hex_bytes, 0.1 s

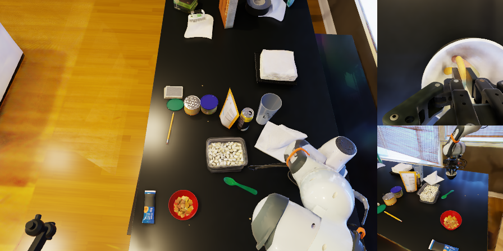R 498 1087 309, -1 100 -1, 2 1 100, 12. Camera 1138, 0 89 46, 100 0 0

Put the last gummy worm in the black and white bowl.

800800800800800800FFE
